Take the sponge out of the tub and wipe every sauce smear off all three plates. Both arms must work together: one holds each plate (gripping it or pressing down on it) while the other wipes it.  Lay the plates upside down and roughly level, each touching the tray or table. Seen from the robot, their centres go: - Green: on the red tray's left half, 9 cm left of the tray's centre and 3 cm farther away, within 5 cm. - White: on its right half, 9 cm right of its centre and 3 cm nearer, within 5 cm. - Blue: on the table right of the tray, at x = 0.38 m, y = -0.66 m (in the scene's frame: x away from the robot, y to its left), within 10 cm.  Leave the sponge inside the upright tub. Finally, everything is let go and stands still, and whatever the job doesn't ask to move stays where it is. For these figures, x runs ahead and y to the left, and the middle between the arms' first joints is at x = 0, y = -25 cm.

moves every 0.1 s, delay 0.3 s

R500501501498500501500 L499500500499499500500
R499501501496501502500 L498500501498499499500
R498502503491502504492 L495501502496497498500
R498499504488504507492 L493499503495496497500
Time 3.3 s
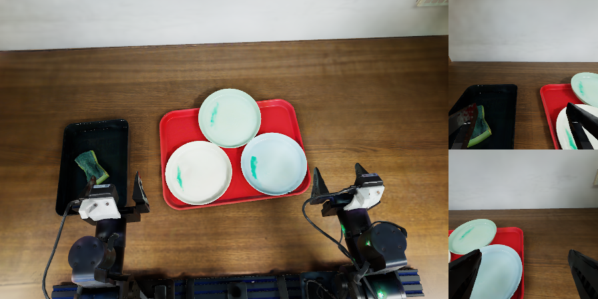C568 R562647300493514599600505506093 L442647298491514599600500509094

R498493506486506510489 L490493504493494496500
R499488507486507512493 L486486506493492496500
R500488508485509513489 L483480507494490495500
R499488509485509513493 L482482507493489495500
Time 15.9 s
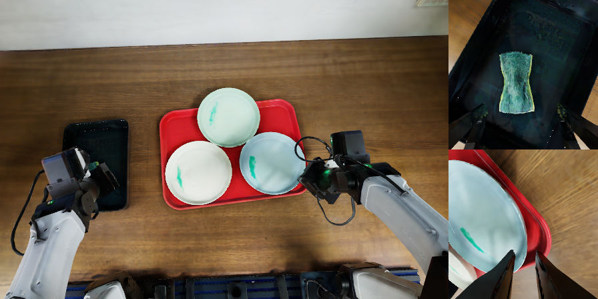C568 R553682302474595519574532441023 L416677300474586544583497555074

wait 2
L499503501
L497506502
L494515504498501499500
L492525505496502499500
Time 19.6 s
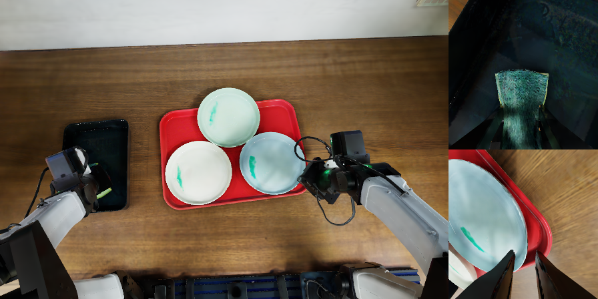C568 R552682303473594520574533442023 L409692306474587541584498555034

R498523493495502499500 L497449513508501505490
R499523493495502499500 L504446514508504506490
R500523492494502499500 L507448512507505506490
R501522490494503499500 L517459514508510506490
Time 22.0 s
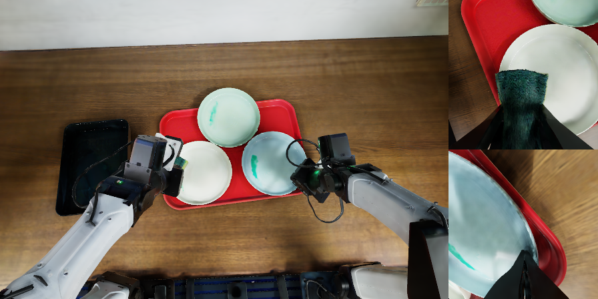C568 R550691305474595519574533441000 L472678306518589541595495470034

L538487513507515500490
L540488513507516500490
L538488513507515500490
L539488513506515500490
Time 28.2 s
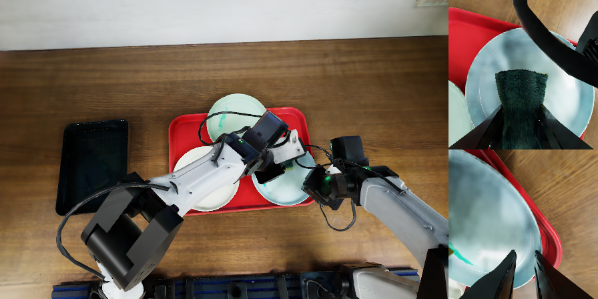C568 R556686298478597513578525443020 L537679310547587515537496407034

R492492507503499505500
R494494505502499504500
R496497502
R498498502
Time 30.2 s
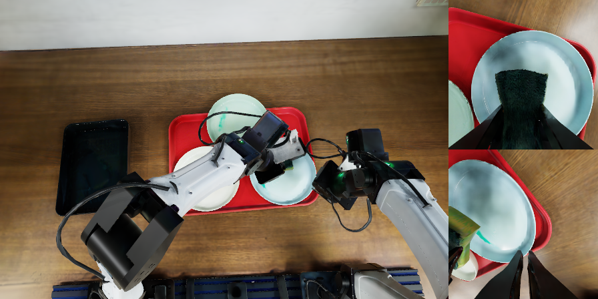C568 R561674295480597512577523440008 L537679310547587515537496407034

R512534479494499494500
R507534484495499496500
R505533483494500497500
R504528484493500497500
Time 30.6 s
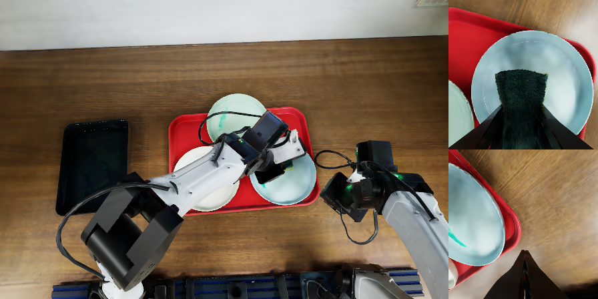C568 R567680290487599510578517439000 L537679310547587515537496407034

R503524485493500498500
R500518490494500498500
R498515492494500498500
R496512495494500498500
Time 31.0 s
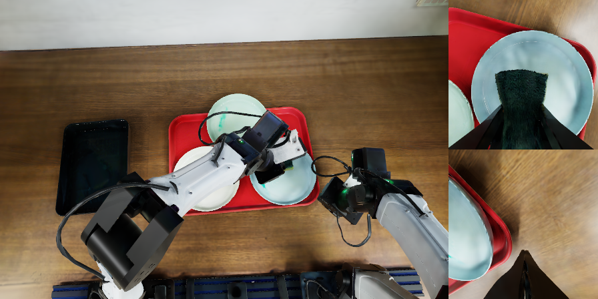C568 R567686289488599510578516440000 L537679310547587515537496407034

R495510498495501498500
R494507502497501498500
R494504507498502498500
R494504508498502497500
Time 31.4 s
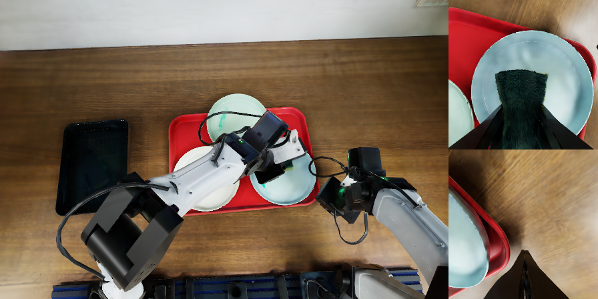C568 R566689289487599506579514440000 L537679310547587515537496407034

R494504507497502497500
R494504507498502498500
R493502510
R491502510
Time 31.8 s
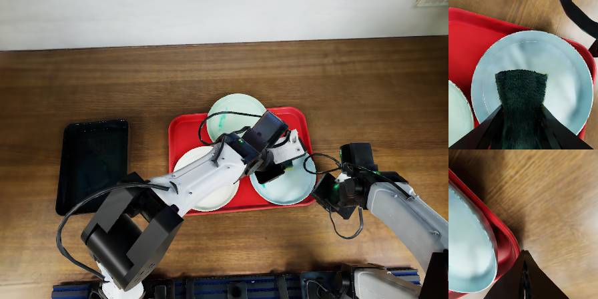C568 R564690292489599506579512440000 L537679310547587515537496407034

R491501510
R491502508
R492502508
R491502508
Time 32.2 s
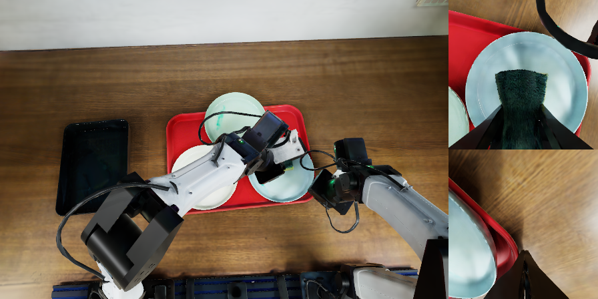C568 R563690295490599505578511439000 L537679310547587515537496407034

R492502507
R492501505
R493502504
R494502503
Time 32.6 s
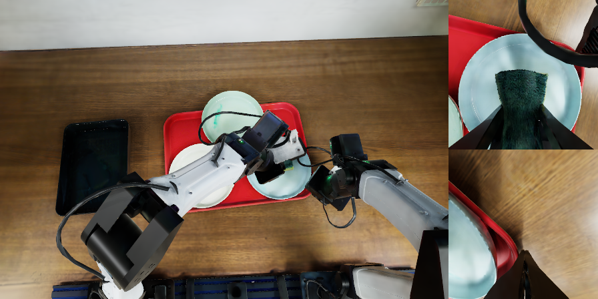C568 R562690297491599505578511439000 L537679310547587515537496407034

R494502502
R494502501
R494502501
R495502501
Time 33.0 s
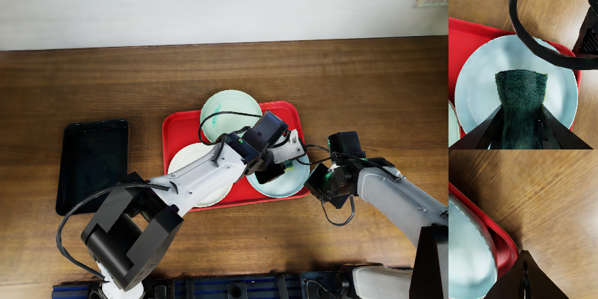C568 R561690298491599506578511438000 L537679310547587515537496407034

R496502501
R497501500
R498500500
hold
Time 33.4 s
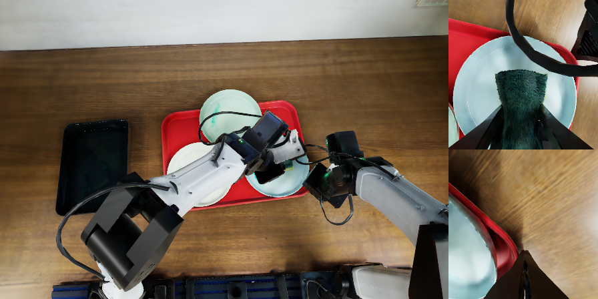C568 R561690298491599505578510438000 L537679310547587515537496407034

hold
hold
R500498499
R500496499
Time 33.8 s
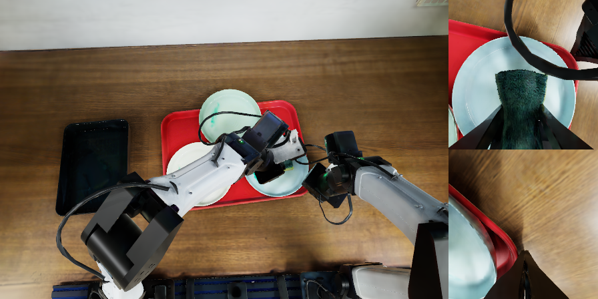C568 R560690298491599505578510438000 L537679310547587515537496407034

R501490499
R502484498501499502500
R500477500504499505507
R499473503508498507507
R497481506508498508512
R497491505506498506509
R497499503504498505500
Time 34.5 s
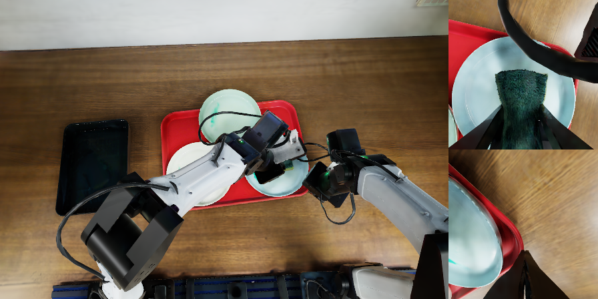C568 R558684299485599508578516439003 L537679310547587515537496407034

R500500500503499503500
R501503497501499502507
R501505497501499502507
R501506496501499502500
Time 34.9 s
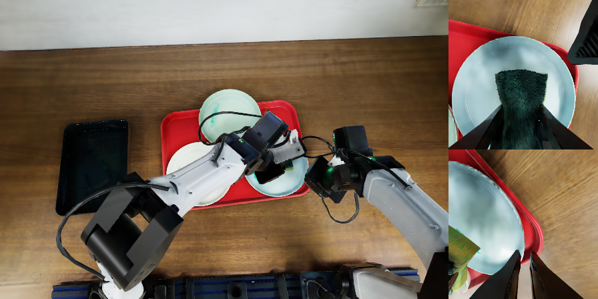C568 R555681302477596514577527442012 L537679310547587515537496407034

R502508493
R503509491499499501500
R505510489
R506511487497500499500
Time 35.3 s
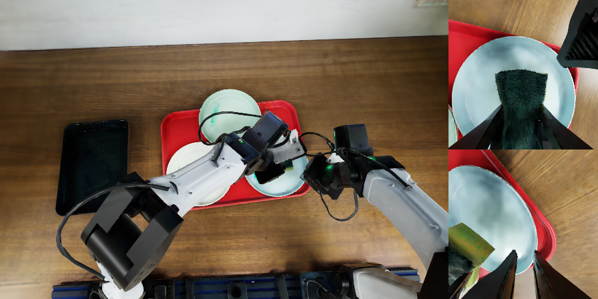C568 R553680305473595518576532444018 L537679310547587515537496407034

R508511487496500498500
R508510487496501498500
R508510488496501498500
R507509490497500498500
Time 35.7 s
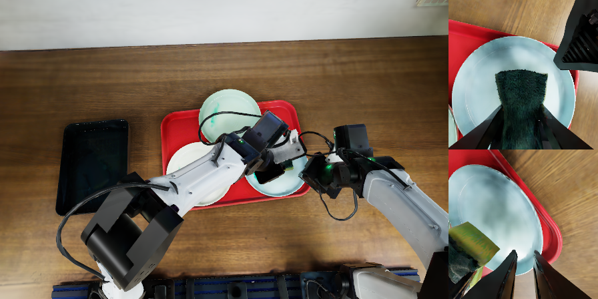C568 R553680305472594519576534445018 L537679310547587515537496407034

R505505494
R504503496
R502501498
R502501498
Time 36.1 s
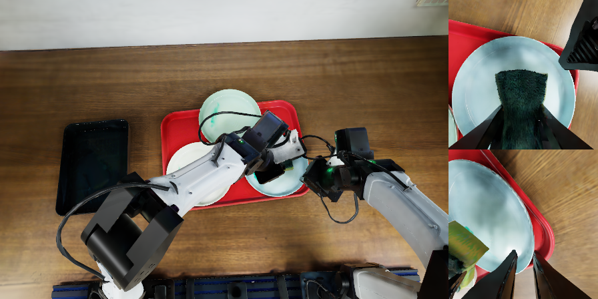C568 R554682303472595517576532444018 L537679310547587515537496407034

hold
hold
hold
hold
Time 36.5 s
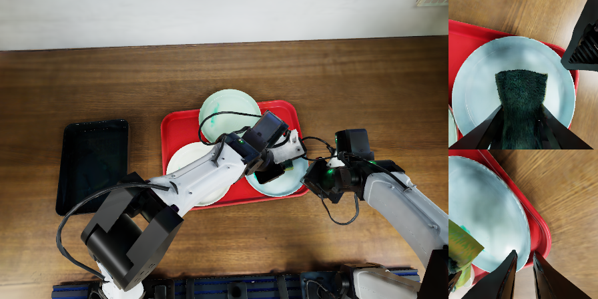C568 R554683302472595516577532444018 L537679310547587515537496407034

hold
R501501501501500500505
R502502501501500500505
R501505502
R500506504
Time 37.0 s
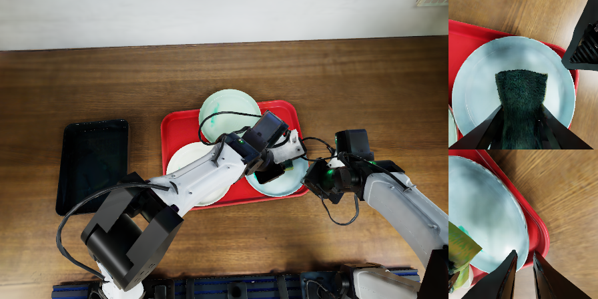C568 R555683302473595516577531444021 L537679310547587515537496407034

R499508504
R499511502
R498513501
R497513501
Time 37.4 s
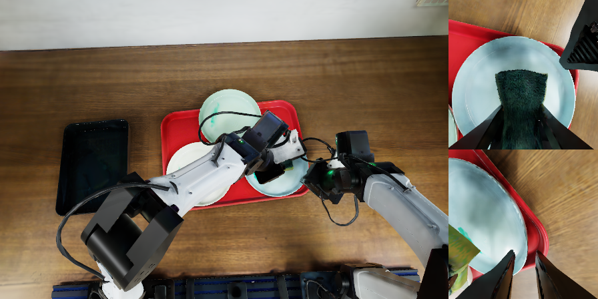C568 R555684302473595518577532444023 L537679310547587515537496407034

R497509501
R496509501498501500496
R496509502
R495511502
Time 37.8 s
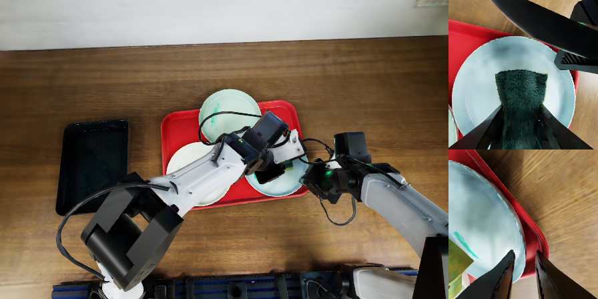C568 R555687303473595517577532444023 L537679310547587515537496407034

R495509500
R494509499
R494508500
R495508499498500500495
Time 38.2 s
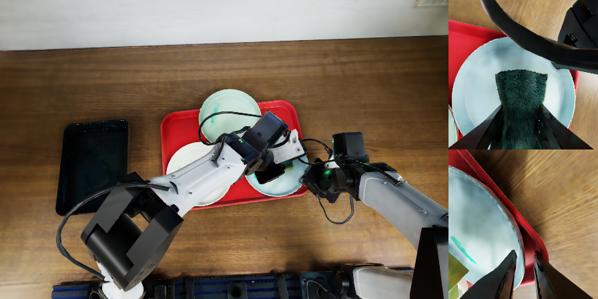C568 R555689304474595518576532444020 L537679310547587515537496407034

R496506499498500500495
R496505499
R496504500
R496504500
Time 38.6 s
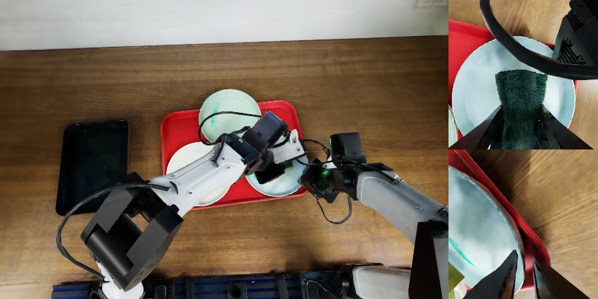C568 R554690304474595517577531444015 L537679310547587515537496407034

R495504500
R497502499
R498501500
hold
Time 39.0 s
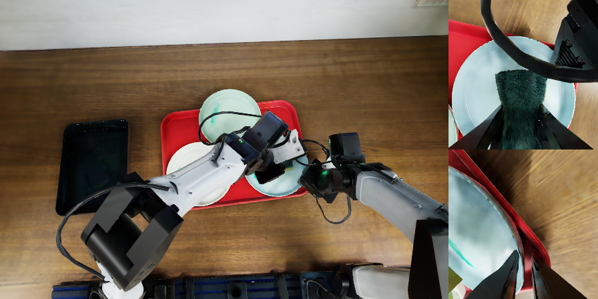C568 R554691304474595517577531444015 L537679310547587515537496407034

hold
hold
R499501499500500500493
R500501500500500500493
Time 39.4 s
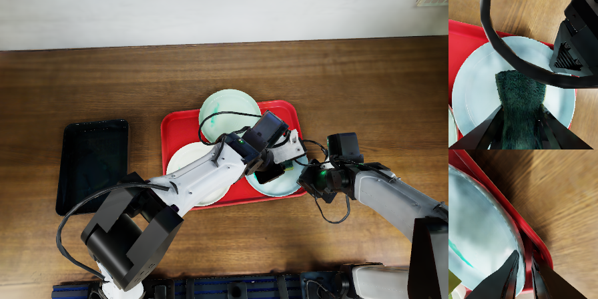C568 R554691304474595517576531443015 L537679310547587515537496407034

R500500499500500500491
R501500499499500500492
R502501498499500500493
R502501498499500499495
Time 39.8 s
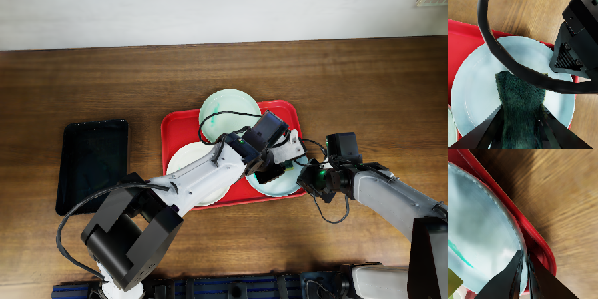C568 R553691304473595517576532444007 L537679310547587515537496407034

R502501498499500499495
R502501499
R502501500
R502501500
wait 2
L501505500
L502509500
L505522500500501499490
L506537498
L502549492496502503490
